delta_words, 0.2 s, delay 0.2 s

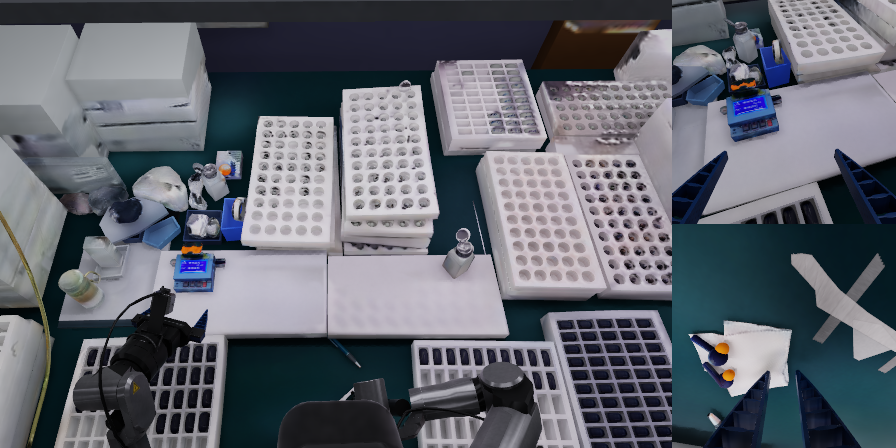R 48 1290 188, -15 98 16, -84 -4 -54, 24. L -345 1084 380, 19 57 80, 97 0 -23, 101. Camera 1302, 1 87 50, 100 -2 0

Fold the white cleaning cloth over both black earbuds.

R right 1 down 10 away 1 tipaway 0 close 3
